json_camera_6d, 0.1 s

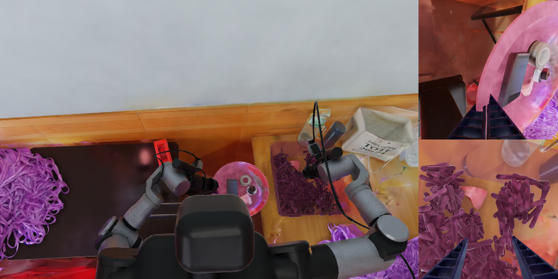R 436 129 1295, -2 6 100, 95 -29 4, 64. L 30 220 1273, 56 27 79, 82 -34 -46, 4. Camera 1331, 0 -42 -91
{"right": {"position": [0.436, 0.129, 1.295], "rotation": [-0.297, -0.954, 0.053, 0.955, -0.295, 0.037], "gripper": 0.064}, "left": {"position": [0.030, 0.220, 1.273], "rotation": [-0.138, -0.902, 0.409, 0.820, -0.335, -0.463], "gripper": 0.004}}

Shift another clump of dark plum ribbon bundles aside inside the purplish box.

{"right": {"position": [0.426, 0.122, 1.299], "rotation": [-0.366, -0.930, 0.022, 0.928, -0.364, 0.080], "gripper": 0.064}, "left": {"position": [0.030, 0.220, 1.273], "rotation": [-0.138, -0.902, 0.409, 0.820, -0.336, -0.464], "gripper": 0.000}}
